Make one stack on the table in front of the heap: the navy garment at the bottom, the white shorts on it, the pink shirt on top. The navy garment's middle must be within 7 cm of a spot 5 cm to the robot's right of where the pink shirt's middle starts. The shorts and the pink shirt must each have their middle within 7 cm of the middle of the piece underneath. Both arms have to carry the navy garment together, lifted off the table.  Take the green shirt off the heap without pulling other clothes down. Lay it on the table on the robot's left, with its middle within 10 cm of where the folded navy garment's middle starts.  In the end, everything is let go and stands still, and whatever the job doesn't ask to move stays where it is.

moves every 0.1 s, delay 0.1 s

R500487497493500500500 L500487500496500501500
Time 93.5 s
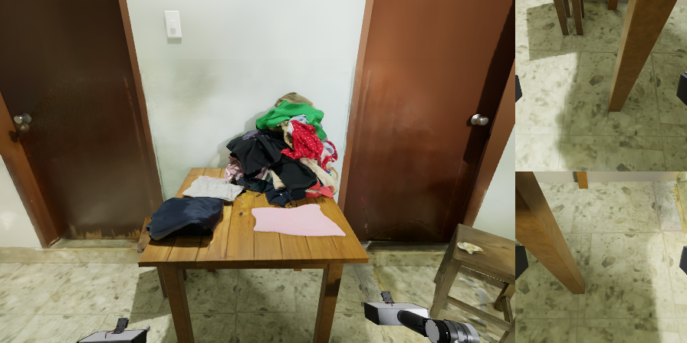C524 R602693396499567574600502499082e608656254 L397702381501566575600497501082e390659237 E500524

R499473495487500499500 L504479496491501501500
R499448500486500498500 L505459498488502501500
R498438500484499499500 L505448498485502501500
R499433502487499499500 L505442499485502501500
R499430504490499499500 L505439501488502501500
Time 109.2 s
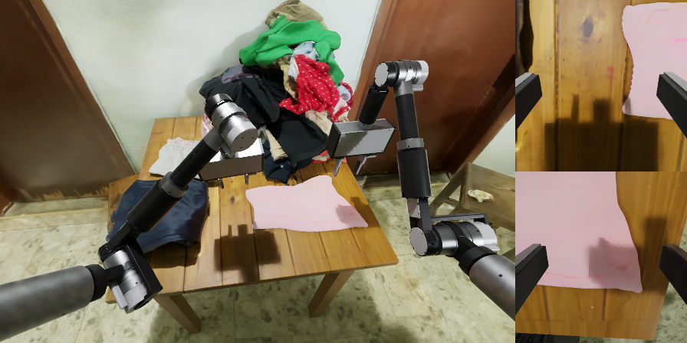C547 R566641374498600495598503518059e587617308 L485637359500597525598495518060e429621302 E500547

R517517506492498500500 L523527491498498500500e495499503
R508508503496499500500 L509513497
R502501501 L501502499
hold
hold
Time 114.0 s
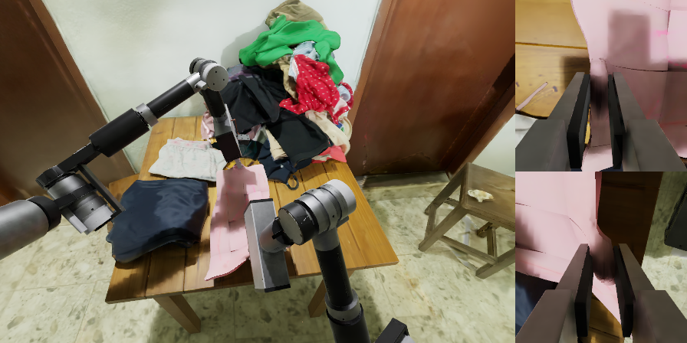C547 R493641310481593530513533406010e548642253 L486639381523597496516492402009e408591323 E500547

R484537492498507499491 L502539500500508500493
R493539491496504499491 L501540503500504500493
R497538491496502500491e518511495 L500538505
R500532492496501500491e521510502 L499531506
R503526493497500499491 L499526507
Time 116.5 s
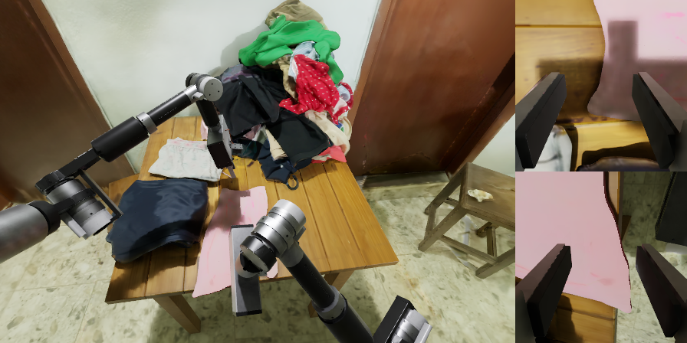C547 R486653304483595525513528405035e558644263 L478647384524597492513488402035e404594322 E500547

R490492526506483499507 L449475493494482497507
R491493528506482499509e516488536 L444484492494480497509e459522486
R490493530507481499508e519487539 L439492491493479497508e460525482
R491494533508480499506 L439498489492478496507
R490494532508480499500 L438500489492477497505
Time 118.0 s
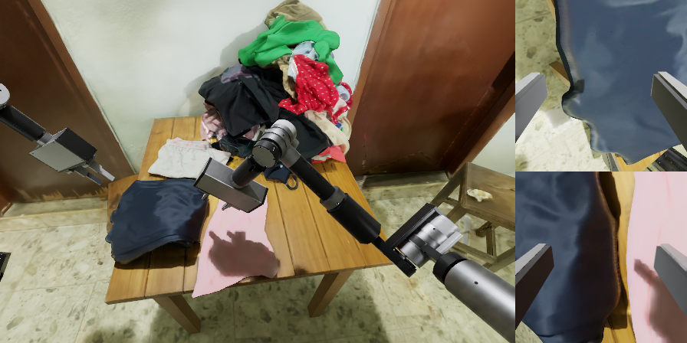C547 R468642350454585526585550484054e573623302 L384642368549587498586452484055e347615290 E500547

R498499508502495499500e494500498 L483507496498494499500
R498498501 L496502498
hold
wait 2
R496509503 L506509499
R491518505500499501500 L511517498
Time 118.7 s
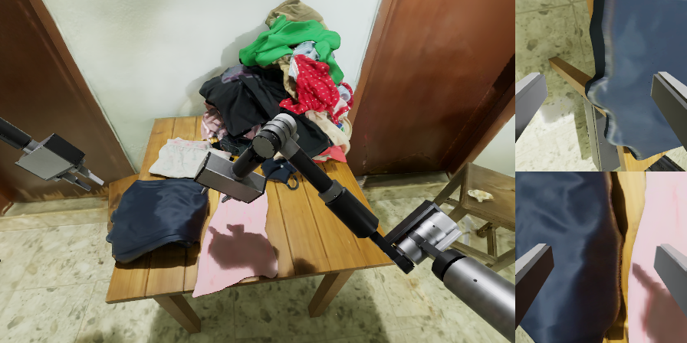C547 R467642354453585525586550491054e572622302 L378645366550587500586450492055e344617285 E500547

R487528507 L517527495500499500500
R484533508 L521532495
R485529506499499500500e486505490 L519530495
R487524505e487504491 L516525496
R491517504 L510516498
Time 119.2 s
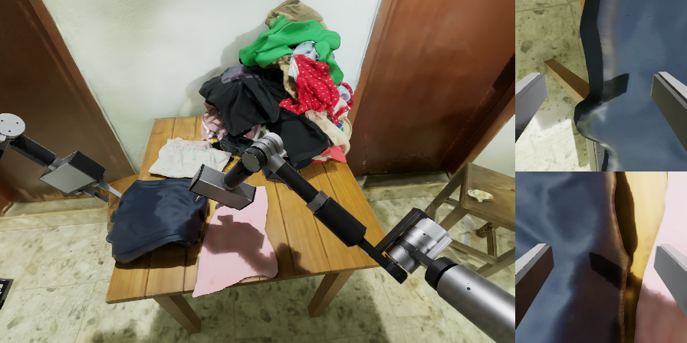C547 R460657358452584524586551492054e568624299 L387659365550587501586450493055e348624281 E500547

R495509502 L506509499
R498504501500500500460 L503504500500499500460
R499502500500500500460 L501502500500499500460
R500501500500500500471 L501501500500500500470
R500501500500500500482 L501501499500500500481
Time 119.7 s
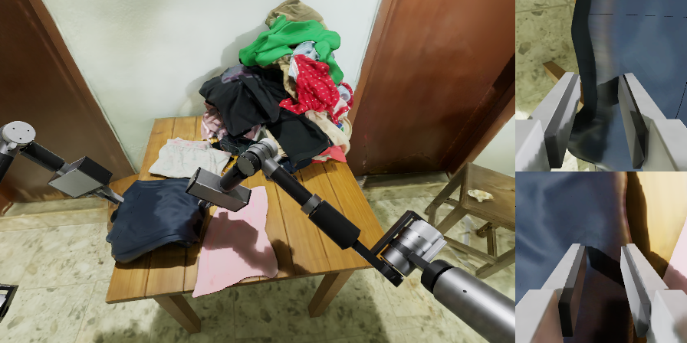C547 R457660359452584524585551492015e566625297 L389663365550587501587451493016e350626280 E500547

R500501500500500499489 L501500499500500500490
R499501500500500499489 L501501499499500500490
R500500500500500500489 L501500500499500500490
hold
hold
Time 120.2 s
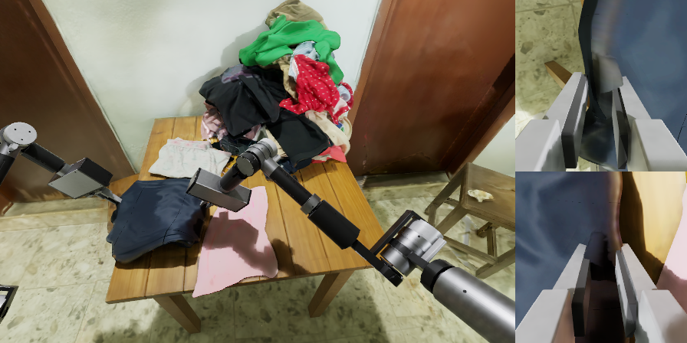C547 R458660359452585524586550492011e566625297 L389664365549587501587451493011e350626279 E500547

hold
hold
hold
R497493500 L503493500
R494486501500500501490 L506486500
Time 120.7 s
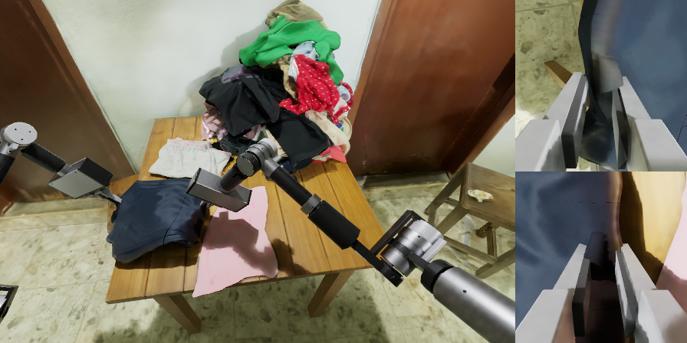C547 R458660359453585524586550492011e565624298 L389663364549587501587451493011e350626280 E500547

R490472501500500504491 L510472499
R487460501501500505492 L514460499
R489450501501500505492 L514449501
R492447500500499504492 L512444501
R500446502500499503492 L510442502
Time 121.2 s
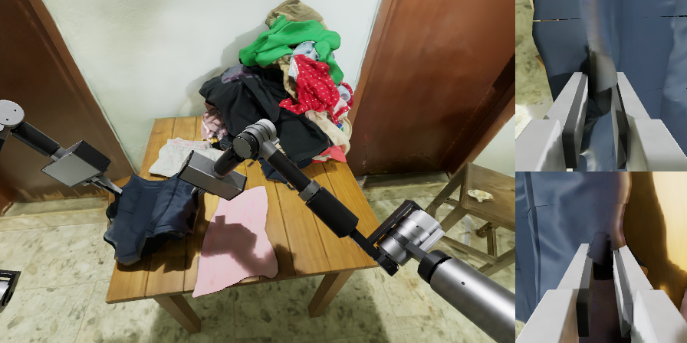C547 R453643360448582525583555492009e563619301 L396645363550587499587450494011e351622286 E500547

R506445502e493482509 L510439502502499500491
R518454504501498501492e501489508 L520449501502497500491
R528465504501496502492 L530462500501497500491
R544480507501495501492 L544477499500496500491
R555490509501494501492 L555487498501495500492
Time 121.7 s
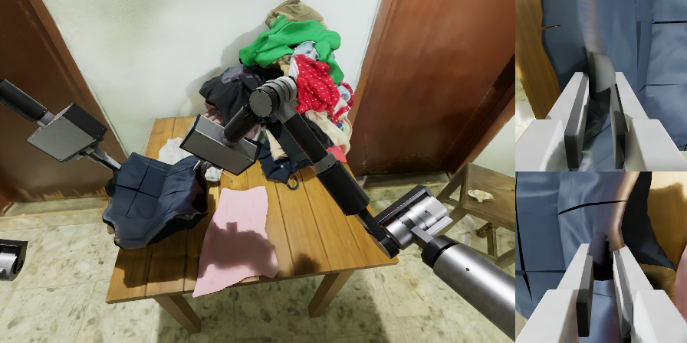C547 R462620361444580522582558496009e565613306 L407620362550587502587450498010e356615297 E500547

R562496510500494500492e535515500 L562495496501494500492
R565500512500494500492e532515497 L563499495500494500492
R564500510500494501492 L564500495500495500492
R566500509500494500492 L565500495500494500492e546509510
R565500510500494500492 L566499495500494500492e548508509
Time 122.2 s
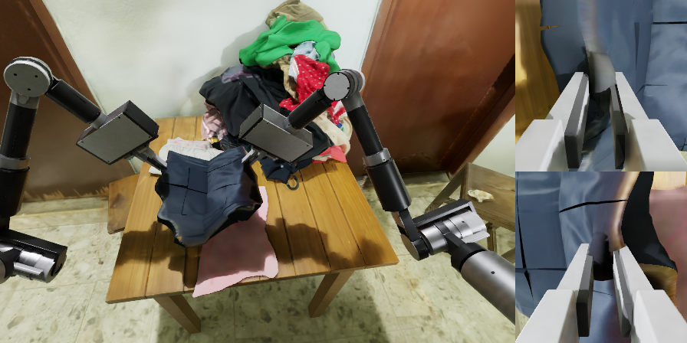C547 R495618365442580515581558507009e584618307 L440618361549587508586450509010e374619303 E500547

R563500510500494500492e529506497 L567498495500495499492
R563500509500494500492e526505496 L566499494500495500492
R563500509500494501492 L566499494501494500492
R564500509500494500492 L566499495501494500492
R565500509500494500492 L566500494500494500492
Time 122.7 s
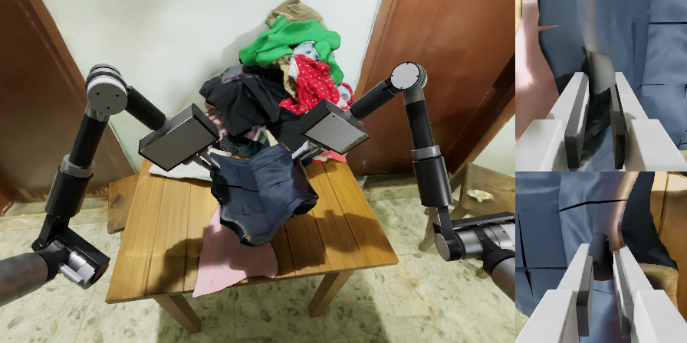C547 R528619370440580507579558517009e602620307 L475618358548586515584450519010e398620307 E500547

R562500509501494500492 L565499494500495500492
R563499509501494500492e527493499 L565499494500495501492
R561502508500494500492e523493499 L563501495500494501492
R555503507500495500492 L559504495501495500492e525482508
R545513506500496500492 L547515495501496500492e510487507
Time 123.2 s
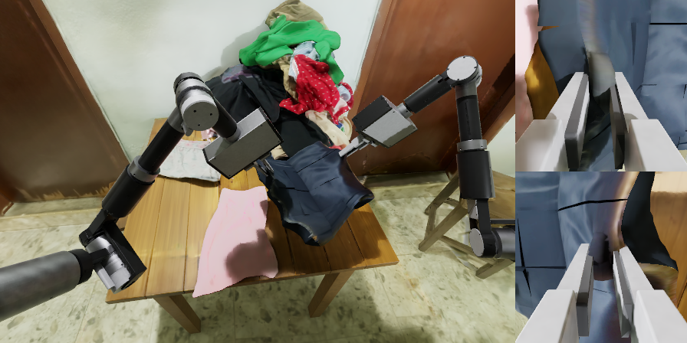C547 R561620373440580500577558527009e617617306 L510619356546586520581450530010e420617308 E500547

R536522505500497500492 L534526497501497501492
R524533504 L521539498
R514542502 L510548499
R510543503499499500492 L502548501499499501492e488517490
R509541505e497512491 L496547502e487517489
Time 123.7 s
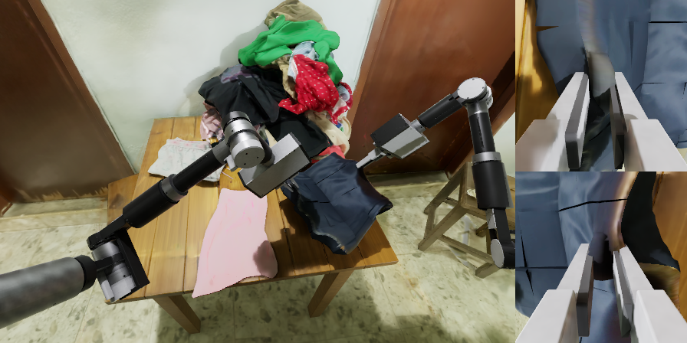C547 R575636376440580497575558531009e625620301 L524636355546586523580449533009e422619306 E500547

R508534508e495508495 L491537502
R507528510 L489531502
R508524511 L488526504
R508521510 L488522504
R506515507 L490516504
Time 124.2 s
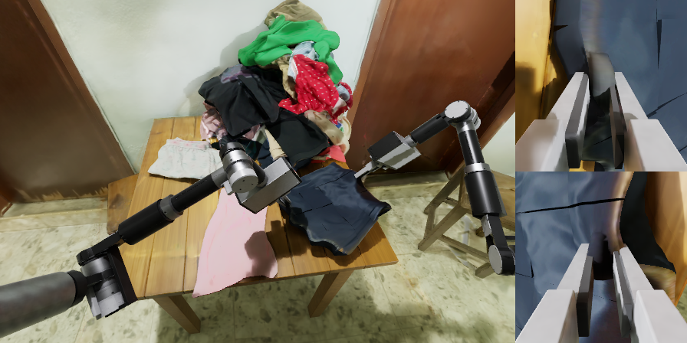C547 R580652381440580498575558532009e625622299 L520653356545586522580449532009e416627301 E500547

R504510505 L493511503e499508492
R502504503 L497505502e502506493
L499502501
hold
hold
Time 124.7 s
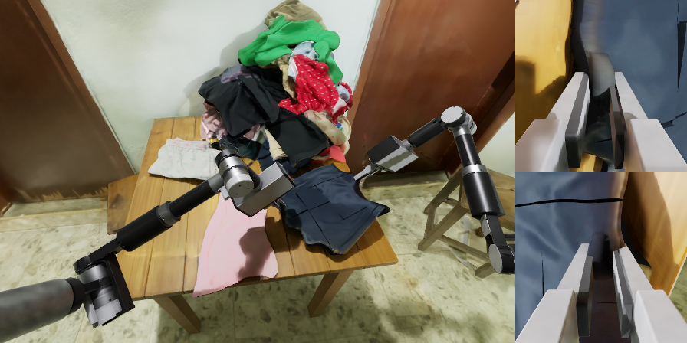C547 R581656383440580498575558531009e625622300 L517658357545587522580450532009e414630298 E500547

hold
R500499500500500500522 L500500501500499500522
R500499500500500500522 L500500500500500500522
R500499500500500500507 L499500500501501500507
hold
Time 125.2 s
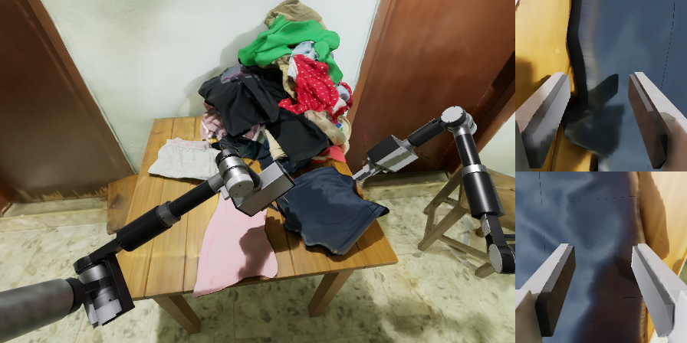C547 R581656383440580497575558530030e625622300 L517658357545586523580450534031e414630298 E500547

hold
hold
R504491500 L498489498
R507481500 L495480497
R502469502501501500500 L485474501500502501500
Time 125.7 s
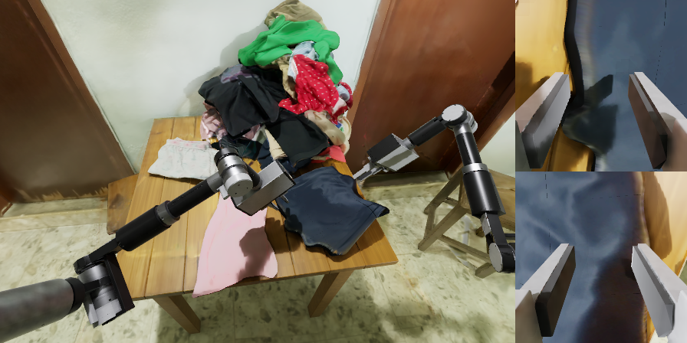C547 R581654383440580497575558531030e625621301 L517655357545586524579449533031e413629299 E500547

R497461503501503500500 L476469505501503501500
R481461503500505500507 L464477514502504502507
R466463504500507500507 L455486520502505502507
R452464504501508500509 L444493527502506503509
R446465504501508500508 L441497530502508504508
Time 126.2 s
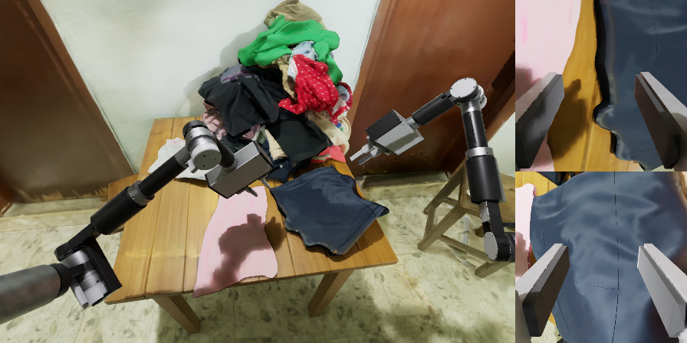C547 R572634384440580503578558523039e620617305 L500644362544587521583451526040e403624304 E500547

R443466504501508500510e458496512 L438499532503508504511e464491504
R443467504500509500508e455495511 L439499531503507504509e467492502
R440468504500509501500 L439500531502507504500
R443472504501508501500 L440499531502507504500
R442482503501508500500 L438499531502507504500
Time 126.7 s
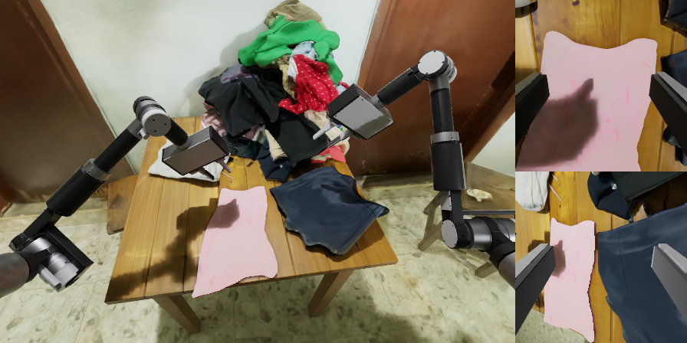C547 R543618387441580513581558509052e601615310 L468643378541590518590457509053e384618307 E500547

R443493503500509500500 L440499530503508504500
R444507503500509500500 L440499530502507504500
R444518502500508500500e458509488 L440499530502507504500
R443528501500508500500e457512483 L440498530503507504500e483482504
R442533500499508501500 L441498529502507504500e486481505
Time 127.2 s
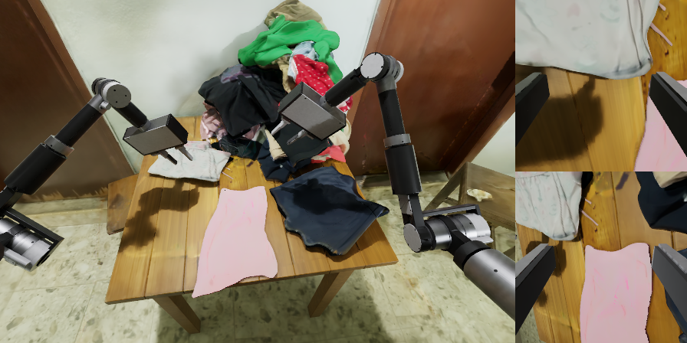C547 R513619390445580525582558495052e581616308 L436644394536592516593464493053e369607310 E500547

R447537500499508500500 L445499528502507503500
R447540501499508500500 L444498529502507503500
R447542500499508500500 L444498528502507504500
R448541500500508500500 L446497527502507504500
R458533499500506500500 L457498522502505503500
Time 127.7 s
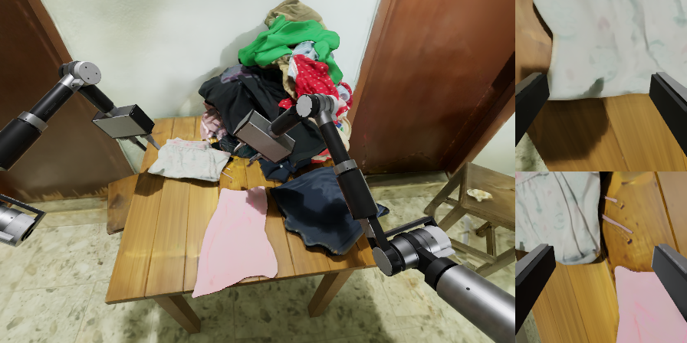C547 R485640392449580533579558481052e565620300 L406644408532594513593472477053e364596313 E500547

R470524499499504500500e490497498 L468499515501503502500
R484512500e498497502 L484498508
R498503500 L497497502
hold
hold
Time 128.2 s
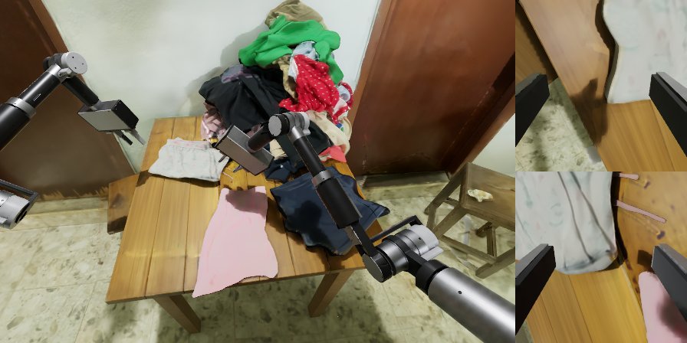C547 R474649392451580535578558476052e560620298 L394643414530594513593474473053e363588316 E500547

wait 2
R498507506500498500500 L505510499500498500500
R495515513500496500500 L510519498500496500500
R492524519500495499500 L516531497500494500500
R489529522500493499500 L520538497500493500500
R489526517500495499500 L517536497499496500500
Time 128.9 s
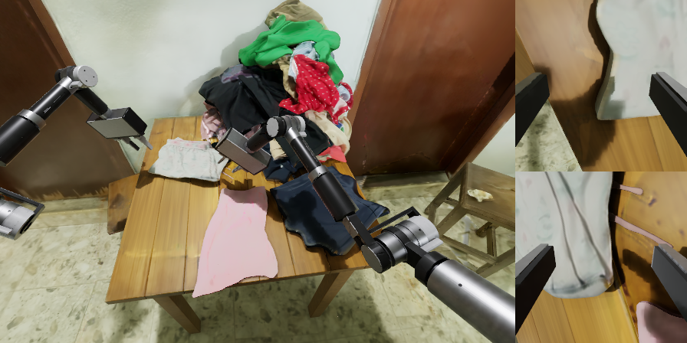C547 R471657398450580532580558482052e558615301 L399652414529594516595474480053e364594314 E500547

R489522514500498500500 L514531499500498500500
R492516507 L508519500
R495508503 L504511500
R496504501500500500460 L502505501499500500460
R498501501500500500460 L501502500499500500460
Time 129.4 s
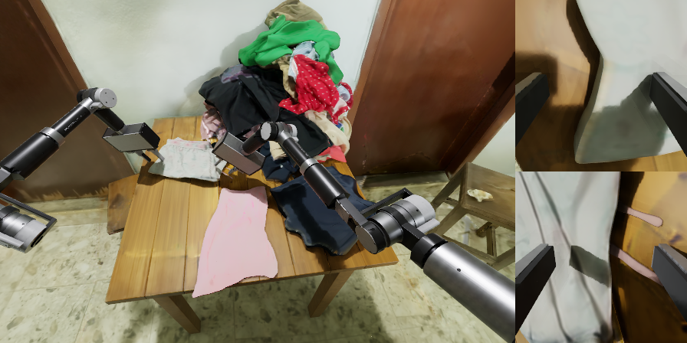C547 R467665404448580531580558484039e554606305 L404664413529594517595474483041e368600313 E500547

R499501500500500500473 L501500501500500500472
R500500500500500500484 L501501500501500500483
R500500500500499500492 L501501500501500500492
R500501500500499500492 L500501500500500500492
R499500500500500500492 L500500500499500500492
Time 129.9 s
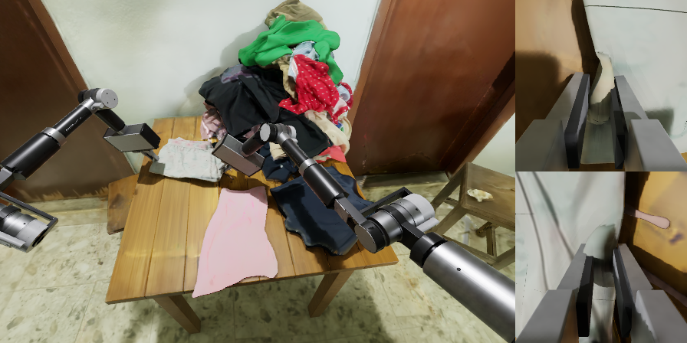C547 R467667404448580530580558485009e554605306 L404664414528594517595475483010e368600313 E500547

hold
hold
hold
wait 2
R498493500 L501492499
R496486500501500502492 L503486498
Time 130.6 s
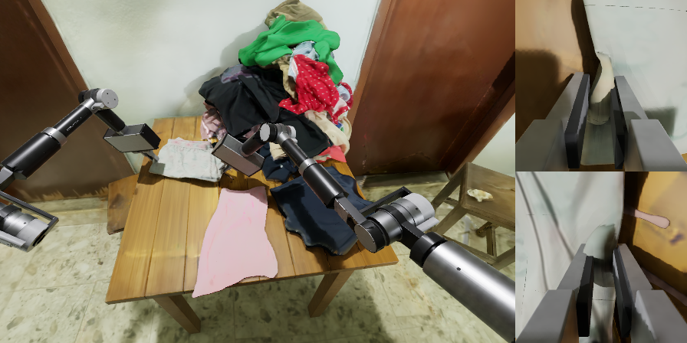C547 R467666404449580530580558484009e554605305 L404664413528595516595474483010e368600314 E500547

R493470499501500507492 L505471498
R492459499501500510492 L506459497
R494450499502500510492 L506449497
R496446497502500509492 L505445497
R500444498501500507492 L504443497501500499492
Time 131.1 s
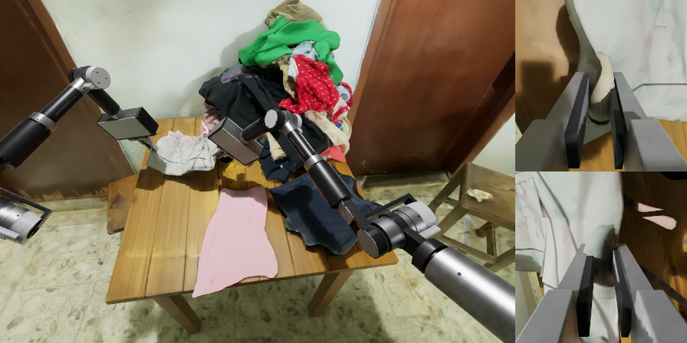C547 R462646403438571532572568487009e556609304 L408646411529595515595474483010e367595315 E500547

R503442497501500506492 L504441496
R510448490501500505492 L509448489500499498492e504491504
R516459484501499503492 L516458482500498498492e505502501
R527473476 L528473473501498497492
R534486470500498500492 L534487465500498496492
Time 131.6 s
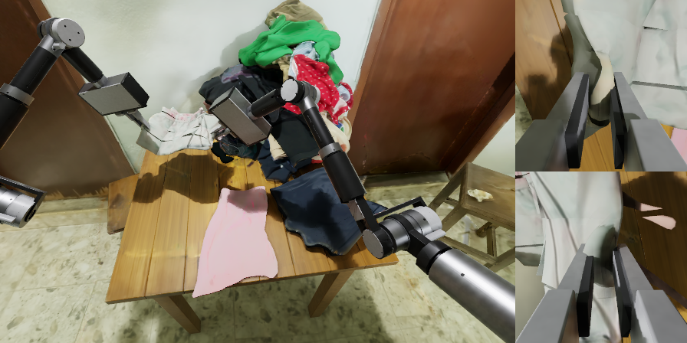C547 R467620396431565532566575489009e560612304 L413619404531594517595471486009e367590317 E500547

R541493467500497499492e531526493 L539497460499498496492
R547499465500497497492e536526493 L544500457500497496492
R551504467500498494492 L548501459500497496492
R551502471499498494492 L550501462499498496492e524528494
R552500473499497494492 L552501465499498495492e529526495
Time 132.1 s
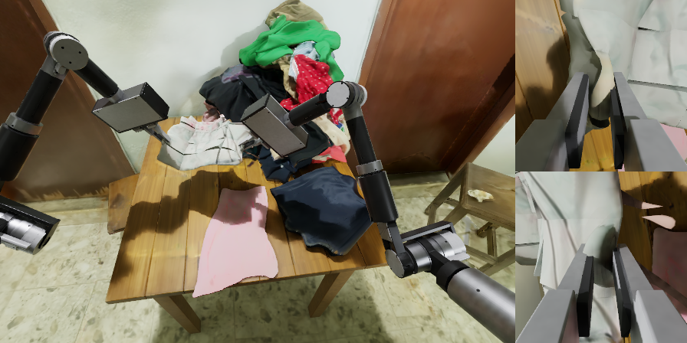C547 R491617378433569528570571492009e575624300 L437617383537591518593464491009e371604312 E500547

R555500475500498494492 L555501467500497494492
R556500478500498494492 L556501470500497495492
R558501480500497493492 L558501471499498495492
R560500483500497494492 L560500474499498495492
R561500485500498496492 L561500477500498495492
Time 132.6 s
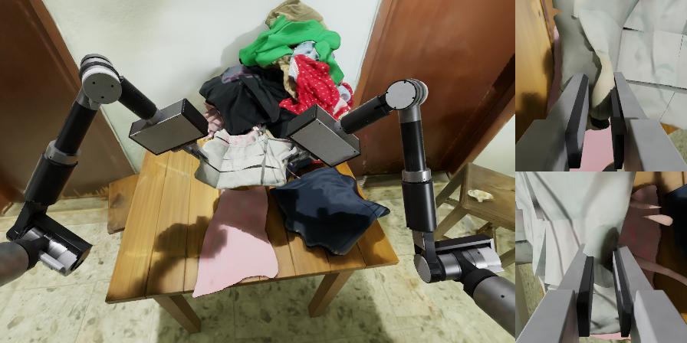C547 R520617364441577523579562496009e592629299 L466617367544587520589455497009e388615310 E500547

R561500489500498497492 L561500480500498497492
R561501490500498497492 L561501482500498498492
R563500493500498498492e533503492 L562500484500498498492e543499500
R564500493500498499492e533502491 L563499486
R558502496500499500492 L558504488500498500492
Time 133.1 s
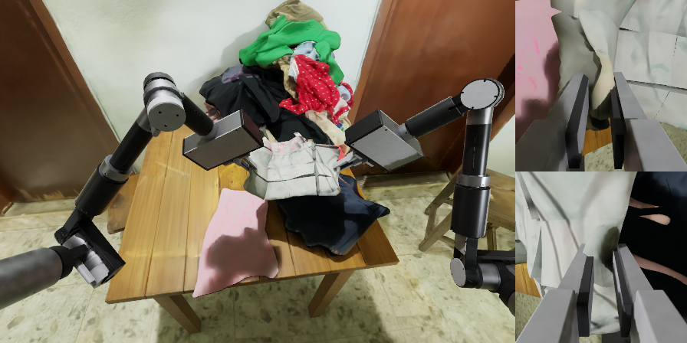C547 R553617358443580520582558501009e610630295 L499617358548585522587450501009e408617310 E500547

R556507497500498500492 L555508491
R545516498 L543519493500499500492e515495500
R535523499 L532529495e504501498
R523531499499500499492 L516540497
R515536499 L506543498500499500492
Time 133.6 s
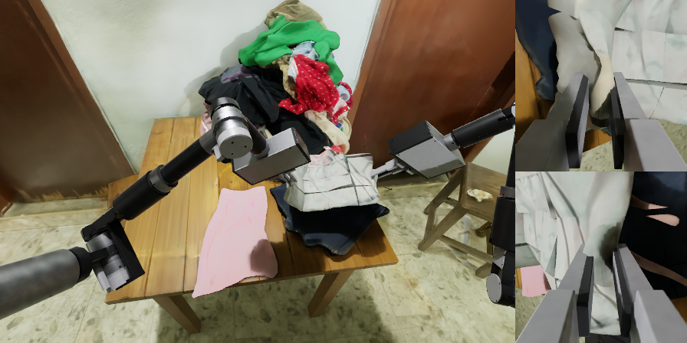C547 R576624357443580519582558503009e625633287 L523627354548584524586450503009e420616309 E500547

R512534499 L498541498
R511533499 L494538499
R509527499 L492530499
R509524498 L491525499
R507517499 L493518500
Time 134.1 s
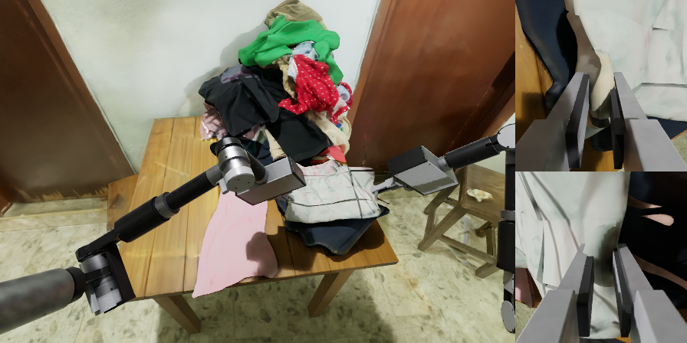C547 R582641357443580519582557503009e629639277 L522646353548584524586450503009e415625302 E500547

R505512499 L495512500e501510490
R503506500 L497506500e504507492
hold
hold
hold
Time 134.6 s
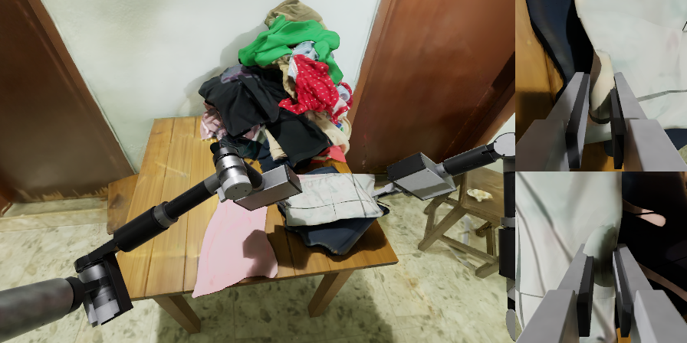C547 R583645357443580519582557503009e630640274 L521650353549584524586449502009e414629299 E500547

hold
hold
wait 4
R500500500500499500522 L500499501500500500522
R500499500500499500522 L500499501500500500522
R500499500500501501507 L500500500500501500507
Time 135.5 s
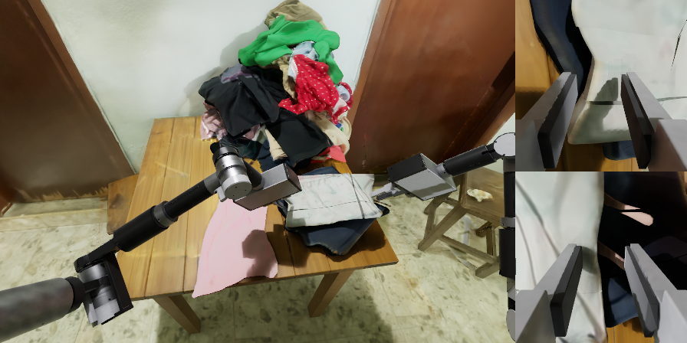C547 R584645357443580518582557504026e630640274 L520650354549584524586449505027e414629299 E500547

hold
hold
hold
R503491499 L498490498
R506482498 L495482497
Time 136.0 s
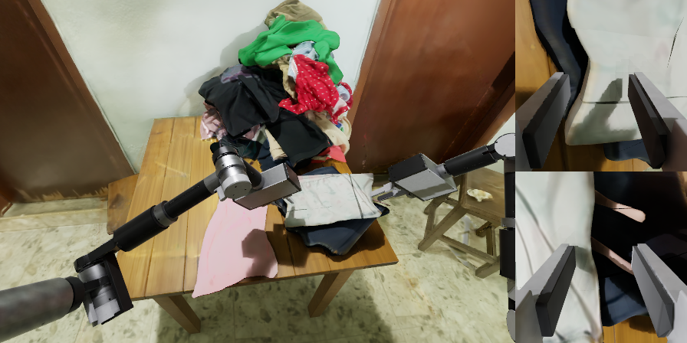C547 R584645356443580518582558503030e630640274 L520650354548584524586449504030e414629299 E500547

R502474495499502500500 L490472499501503501500
R498469491498505499500 L486465500502506501500
R483475486495510499506 L484467507504510501506
R470480481493513500506 L481472511506515502506
R456488476491516500508 L478483516507519503508
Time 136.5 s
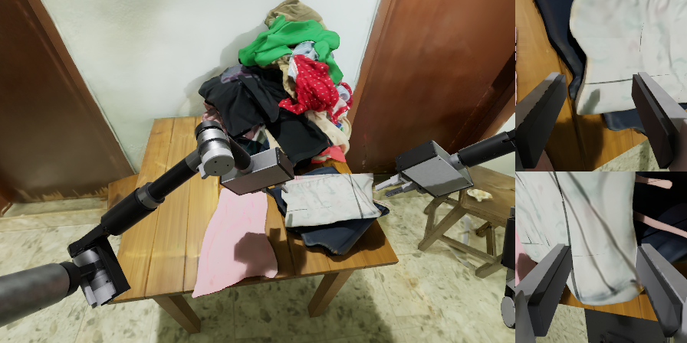C547 R581633351446582519582556489035e626638279 L513635354549584521587451491035e410622305 E500547

R449494472489519499507 L477492519507521504507
R446497471488519499509 L476500520508521505509
R444498471488519499507 L475506521508522505508
R442499471489519500508 L476509520507522504508e483491506
R443499470488519500506 L476510520507522504506e485491505
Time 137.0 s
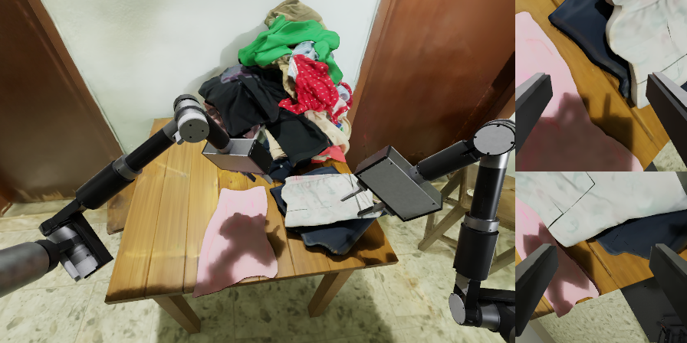C547 R554631336455588518571547448051e604642281 L501634363549586512578463449052e399613313 E500547

R444501470488519499500 L477511518508522504500
R443502470488519499500 L475511520508522504500
R445507471489518500500 L476511519507521504500
R445512470489518500500 L477510519507521504500
R448517470488518499500 L478509517507521504500
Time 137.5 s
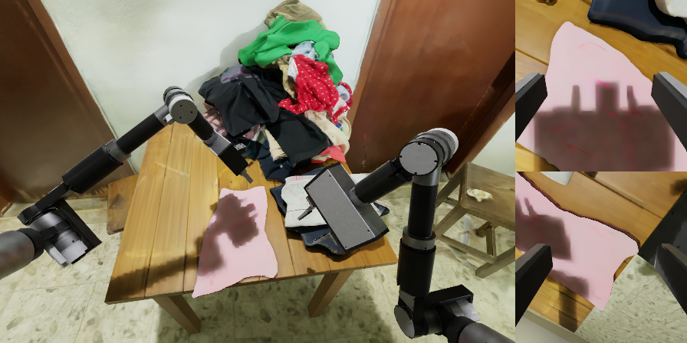C547 R526633321464592514545530416055e576643277 L489640372546589504550478416055e392607316 E500547

R447520470488518499500 L477509518507521504500
R448522470488518500500e471503472 L478510518507521504500
R448524470488518500500e477502473 L479510518507520504500
R461520476491514499500 L483507514505515504500
R472513482493509499500 L488504510503511503500
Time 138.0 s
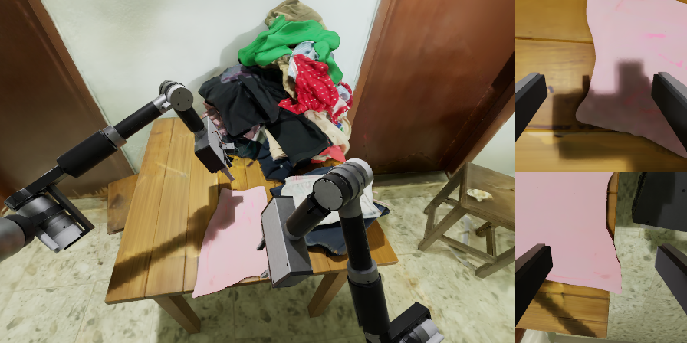C547 R499645306469595505512510401055e559644263 L478646381539592499514493401055e389600319 E500547

R485506491496504500500e497499497 L494502505502506501500
R495501496e504500504 L498500501e501503499
hold
hold
hold
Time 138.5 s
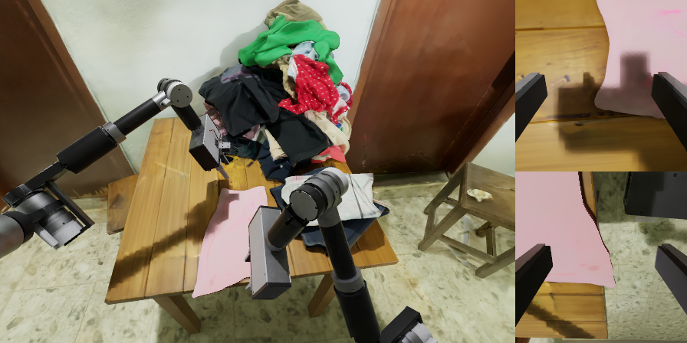C547 R493647302469595502507504400055e556644259 L475647384537593499507496400055e389599320 E500547

hold
R497509502 L505509500
R494519503 L509519500
R491530502 L513529498
R488538503e522510498 L516535498499500499500
R490534502500501500500e522508503 L514532497
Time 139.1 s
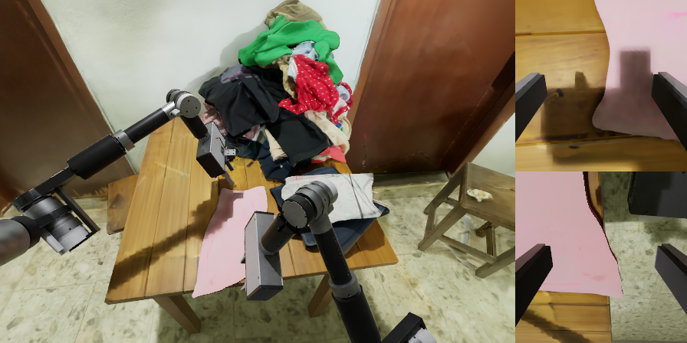C547 R489657304468595503506505400055e558646257 L479655383538593499507496400055e392602319 E500547

R494530503 L512529497
R496519500 L508519498e512511495
R498511499 L505510499e510508496
R498504500499500500460e510500510 L504504500500500500460
R499502500499500500460e512499514 L501502499500500500460
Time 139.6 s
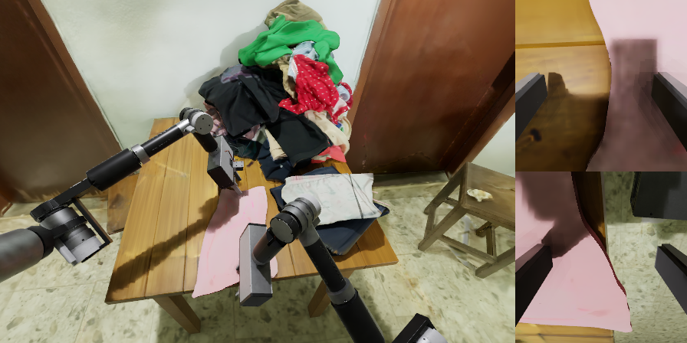C547 R486667304468595503505505400042e565649256 L484666383538592498507495400043e398607316 E500547

R501501502501499500470 L500501500500500500470
R501501500501500500481 L500501500500500500481
R501501500500500500491 L500500500500500500493
R500501500500500500491e508499510 L500500500500500500493
R500500500500500500491e507498510 L500500500500500500493
